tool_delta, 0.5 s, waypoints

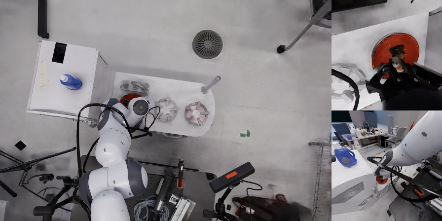R -178 1466 166, -20 97 12, -90 -24 36, 33. Camera 1474, 0 100 10, 100 0 0

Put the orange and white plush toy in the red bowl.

R502499500500501500516
